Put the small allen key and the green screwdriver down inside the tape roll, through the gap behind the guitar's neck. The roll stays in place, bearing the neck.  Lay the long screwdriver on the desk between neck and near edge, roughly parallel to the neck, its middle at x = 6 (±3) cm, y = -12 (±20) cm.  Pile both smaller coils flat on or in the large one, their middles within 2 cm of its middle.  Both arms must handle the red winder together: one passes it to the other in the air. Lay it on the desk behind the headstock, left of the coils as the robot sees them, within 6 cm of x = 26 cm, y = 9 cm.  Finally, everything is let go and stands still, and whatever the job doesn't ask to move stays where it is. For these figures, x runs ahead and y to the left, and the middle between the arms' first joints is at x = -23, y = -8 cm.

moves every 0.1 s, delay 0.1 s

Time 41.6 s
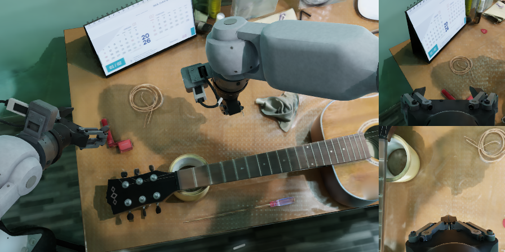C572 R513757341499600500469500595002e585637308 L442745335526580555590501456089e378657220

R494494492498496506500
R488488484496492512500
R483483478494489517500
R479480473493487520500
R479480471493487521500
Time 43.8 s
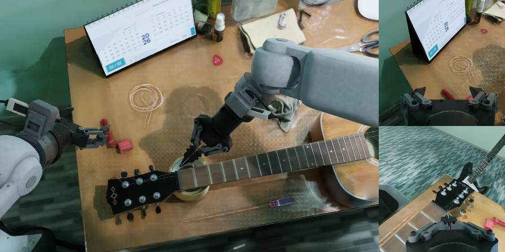C572 R489749307438564454429481568002e600656299 L442745335526580555590501456089e378657220

R502520499e495515497
R501515500e497513497
R500511500
R500506500499500500514
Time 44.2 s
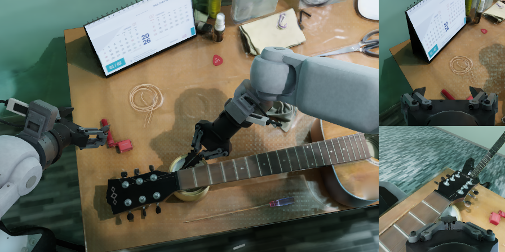C572 R490757307438564454429481568002e598661298 L442745335526580555590501456089e378657220

R500503500499500499508
R500500499500500500505
hold
hold
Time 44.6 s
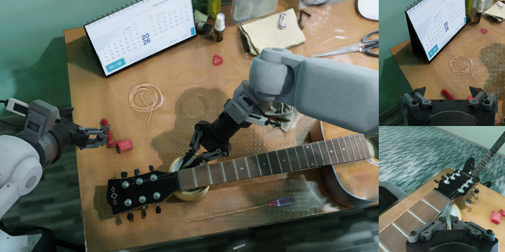C572 R490758307439564454429481568008e597662298 L442745335526580555590501456089e378657220

hold
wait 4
R505487504
R510474508
R512461513501504497500
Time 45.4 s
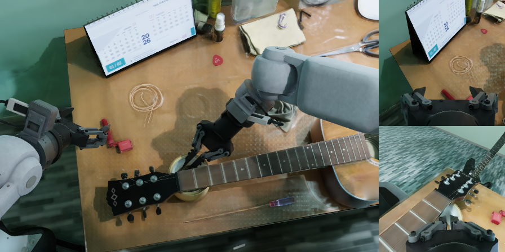C572 R491755308439564454429482568008e600660298 L442745335526580555590501456089e378657220

R511456514502508494500
R521470528504514490517e528479489
R531488541505519486517e525486488
R538502548505522484513
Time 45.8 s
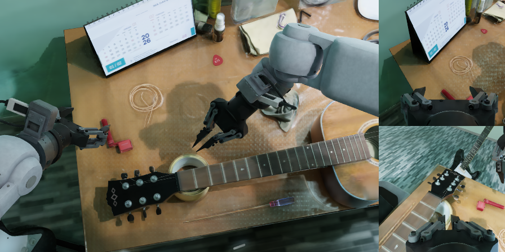C572 R497743315440571463437486576011e608652296 L442745335526580555590501456089e378657220

R536507550505522485500
R537511551505522485500
R540515551505522484500
R540515551505522483500
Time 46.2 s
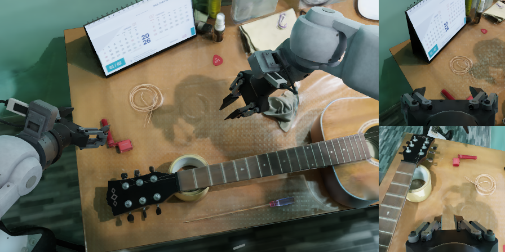C572 R514747339452587490466492594024e613647294 L442745335526580555590501456089e378657220

R540515551505522483500e493505504
R537515551505521484500e488508507
R536515551505522485500
R538515551505523484500
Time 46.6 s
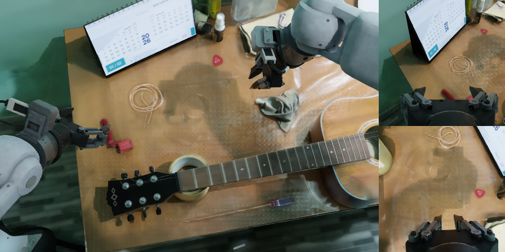C572 R531753360475596509495490599024e609647296 L442745335526580555590501456089e378657220

R540516551505523484500
R536515544504519486500
R535511540504516486500
R526503527503509490500e464474517
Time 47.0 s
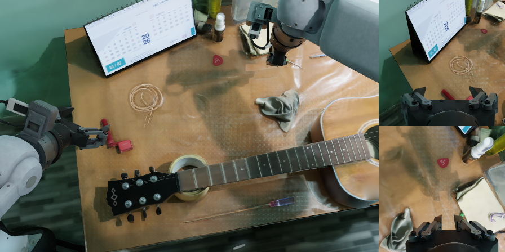C572 R543760378497598518523483596024e597644303 L442745335526580555590501456089e378657220

R515499513502502495500
R506499504
hold
hold
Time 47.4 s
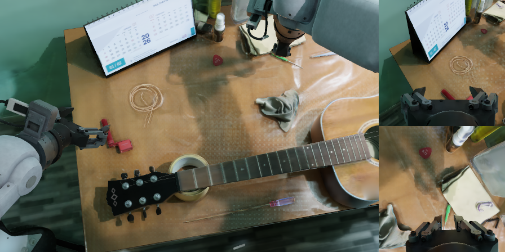C572 R548760383505598520526479594024e589639307 L442745335526580555590501456089e378657220

R505516505500493499496
R508533509500485499500
R509537504500490499500
R507531502
R501516502500500500480
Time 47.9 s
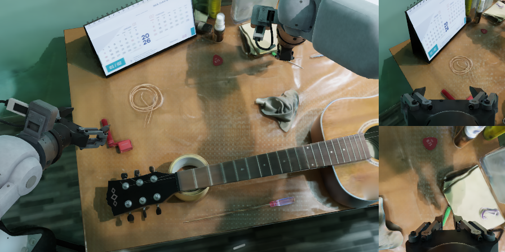C572 R549770385502598521513479597021e586643307 L442745335526580555590501456089e378657220

R499506500500500499480
R500501500500500500488
R499501499500500500491
R500501499500500500491
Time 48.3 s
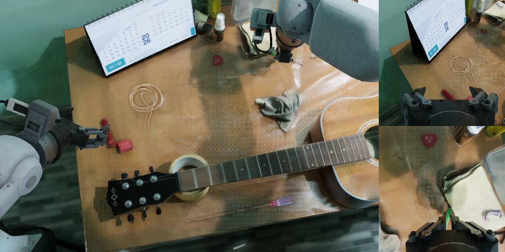C572 R550773386502598521513479597010e584646307 L442745335526580555590501456089e378657220

R500501499500500500491
R500490497
R501478495
R500470496
R499470496
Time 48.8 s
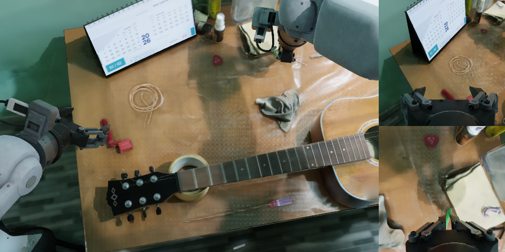C572 R550769384502598521513479597010e587642307 L442745335526580555590501456089e378657220

R498482497e504482500
R499493499e498490501
hold
hold
